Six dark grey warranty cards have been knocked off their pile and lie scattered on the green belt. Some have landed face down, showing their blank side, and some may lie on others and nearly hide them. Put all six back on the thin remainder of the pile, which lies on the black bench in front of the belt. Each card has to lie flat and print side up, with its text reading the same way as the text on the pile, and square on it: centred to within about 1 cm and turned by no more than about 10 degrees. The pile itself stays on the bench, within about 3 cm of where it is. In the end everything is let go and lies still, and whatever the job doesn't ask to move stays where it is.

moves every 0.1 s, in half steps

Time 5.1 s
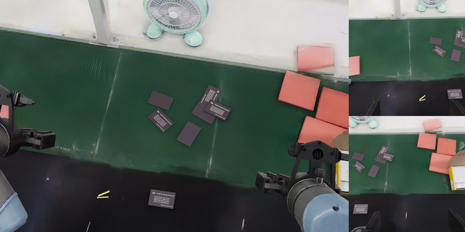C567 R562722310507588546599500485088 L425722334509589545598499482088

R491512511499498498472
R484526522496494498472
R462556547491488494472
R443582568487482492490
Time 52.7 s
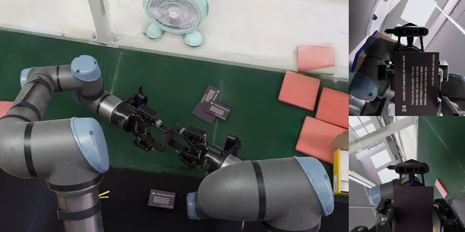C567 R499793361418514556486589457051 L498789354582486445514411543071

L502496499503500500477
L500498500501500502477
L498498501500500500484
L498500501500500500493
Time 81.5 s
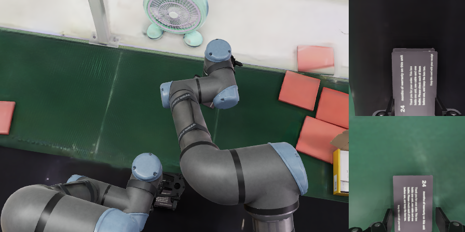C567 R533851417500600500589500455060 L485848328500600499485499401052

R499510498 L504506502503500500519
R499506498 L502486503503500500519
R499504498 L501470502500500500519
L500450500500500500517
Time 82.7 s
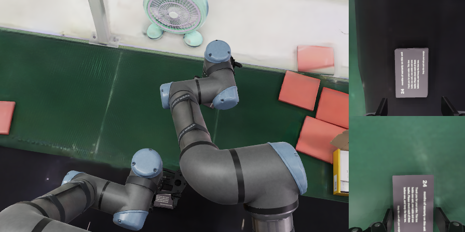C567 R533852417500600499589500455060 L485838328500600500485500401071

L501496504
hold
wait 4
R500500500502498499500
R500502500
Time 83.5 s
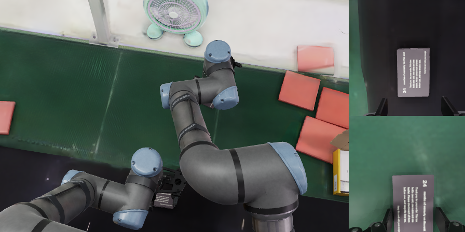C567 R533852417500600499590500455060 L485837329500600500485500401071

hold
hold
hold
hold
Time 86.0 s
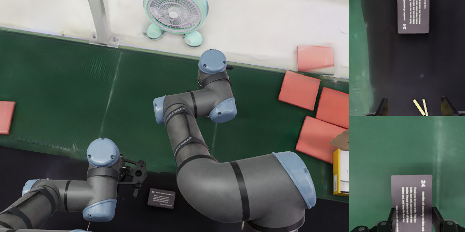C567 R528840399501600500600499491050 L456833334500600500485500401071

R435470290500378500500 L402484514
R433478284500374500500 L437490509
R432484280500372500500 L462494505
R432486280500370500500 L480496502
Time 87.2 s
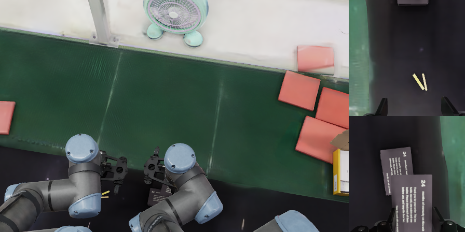C567 R506834329500600500522500598050 L446831335500600500485500401071

R489498461500478500500
R494498477500488500500
R495498489500494500500
R498500494
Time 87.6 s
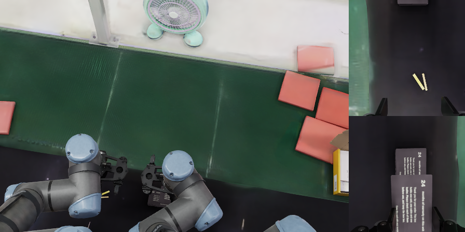C567 R505834326500600500515500599050 L446831335500600500485500401071

hold
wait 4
R491510504 L484498502
R482520506 L466496505
R464542509 L450494506
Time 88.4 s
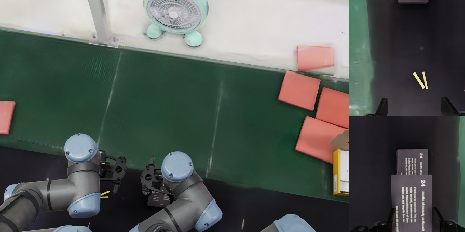C567 R504835325500600500515500599050 L445831335500600500485500401071

R452558512 L440492509
R451568514 L446492507
R452572512 L453494507
R464560509 L468494503
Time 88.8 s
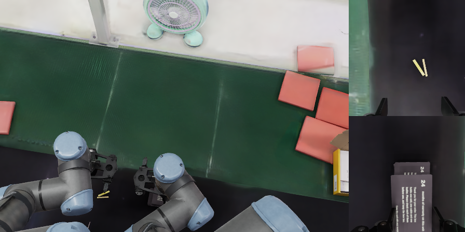C567 R498843327500600500515500599050 L438830336500600500485500401071

R473548507 L480496502
R484532505 L488498501
R491522504 L493498500
R495512504500502500510 L496500501
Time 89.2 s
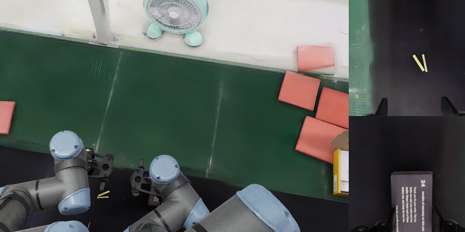C567 R496847327500600500515500599050 L436830336500600500485500401071

R497508502500502500510
R498486501500502500510
R498464501500500500510
R498446501
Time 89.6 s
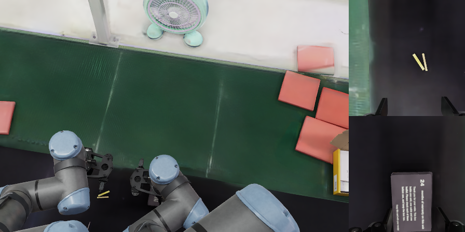C567 R496846327500600500515500599060 L436830337500600500485500401071

R498432501
R498438501
R498446501
R500462500
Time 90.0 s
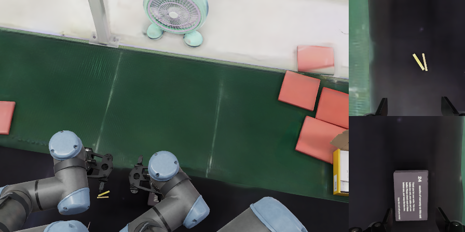C567 R496840327500600500515500599060 L436830337500600500485500401071

R501476502
R501486502
R501492502
R501494502
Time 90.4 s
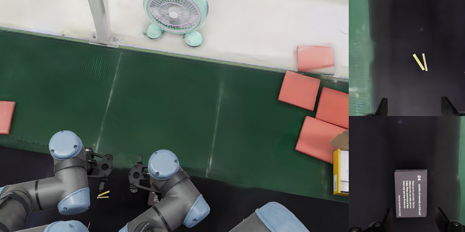C567 R496837327500600500515500599060 L436830337500600500485500401071

R501496502
hold
hold
hold
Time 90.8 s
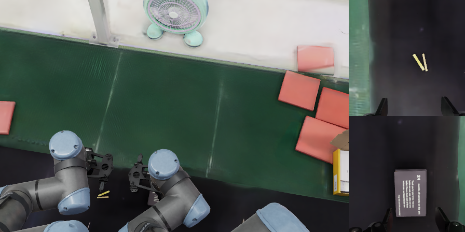C567 R496836327500600500515500599060 L436830337500600500485500401071

hold
hold
hold
hold
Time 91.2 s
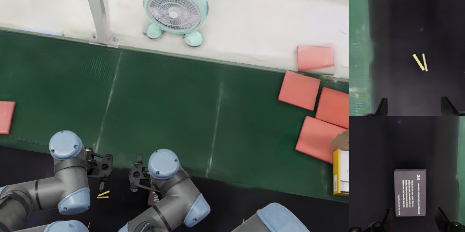C567 R496836327500600500515500599060 L436830337500600500485500401071

hold
hold
hold
hold
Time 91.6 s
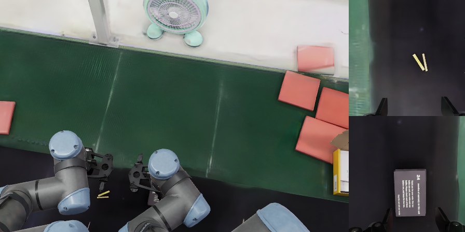C567 R496836328500600500515500599060 L436830337500600500485500401071

hold
hold
hold
hold
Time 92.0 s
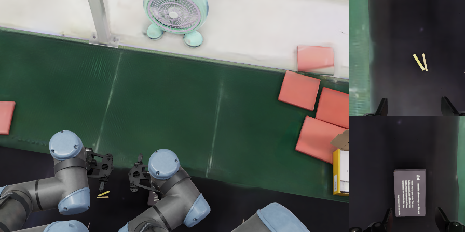C567 R496836328500600500515500599060 L436830337500600500485500401071

done
